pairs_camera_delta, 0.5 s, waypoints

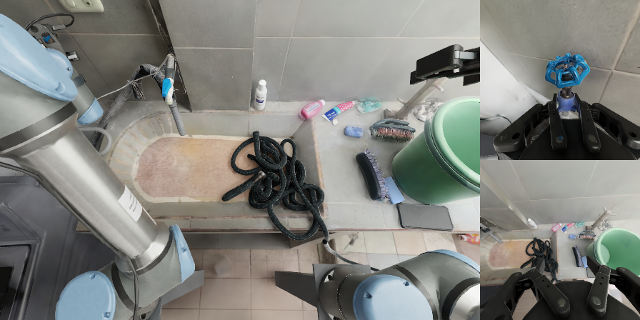R 350 -142 409, 0 -4 100, 100 2 0, 88. L -619 -337 770, -57 -38 73, 81 -43 41, 38. Camera 921, 0 -42 -91

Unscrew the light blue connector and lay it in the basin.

L: position x=+2 y=-1 z=-1 rotation rx=+0.8 ry=+9.9 rz=+8.9 grip=+1
